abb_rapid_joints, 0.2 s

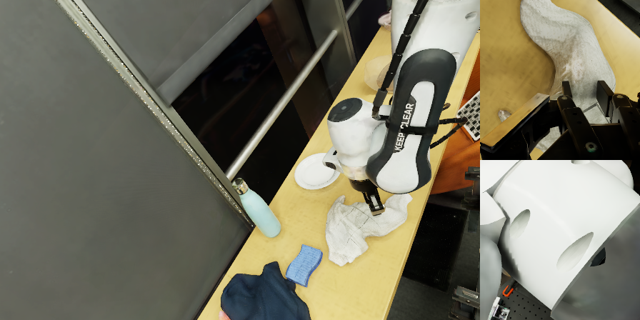R joints -16 51 8 -113 -23 164 -24, 558 -58 80, 0 0 -100, -57 83 0, 32. Camera 332 358 777, 67 -44 -60, -73 -51 -45
MoveAbsJ [-16.5,51.4,7.8,-113.3,-23.0,163.7,-24.0], vmax, fine, tool0;
g_MoveTo 32.2;

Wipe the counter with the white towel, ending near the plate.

MoveAbsJ [-17.3,49.8,8.6,-114.2,-22.6,162.7,-24.6], vmax, fine, tool0;
g_MoveTo 73.2;
